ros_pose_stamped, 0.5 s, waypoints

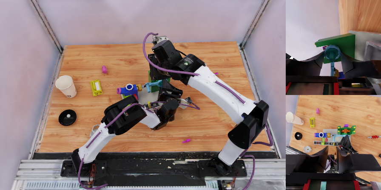R 334 -17 272, 65 34 -68, 31 -93 -18, 27. L 398 -65 93, 99 -12 -9, -6 19 -98, 58. Camera -179 3 955, 51 4 -86, 1 -100 -4
right_pose: {position: {x: 0.3339, y: -0.0172, z: 0.2724}, orientation: {x: -0.910, y: -0.111, z: -0.373, w: 0.143}}
right_gripper: {position: 0.0268}
left_pose: {position: {x: 0.3980, y: -0.0654, z: 0.0926}, orientation: {x: -0.436, y: 0.594, z: -0.463, w: 0.493}}
left_gripper: {position: 0.0579}

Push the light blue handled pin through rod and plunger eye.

right_pose: {position: {x: 0.3299, y: -0.0036, z: 0.2195}, orientation: {x: -0.931, y: -0.128, z: -0.340, w: 0.042}}
right_gripper: {position: 0.0262}
left_pose: {position: {x: 0.3980, y: -0.0655, z: 0.0927}, orientation: {x: -0.436, y: 0.594, z: -0.464, w: 0.493}}
left_gripper: {position: 0.0168}
